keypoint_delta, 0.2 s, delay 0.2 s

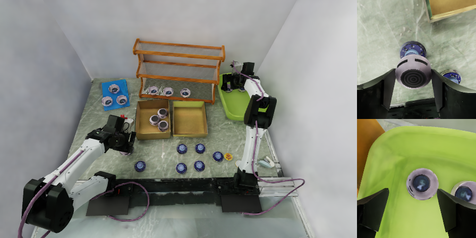R 351 790 753, -25 67 70, 95 3 31, 87. L -254 789 316, 9 92 39, 98 0 -22, 64. Camera 854, 2 85 53, 100 -2 0

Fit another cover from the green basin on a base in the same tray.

R508488507498492510508487512 L499500500486501503513500497
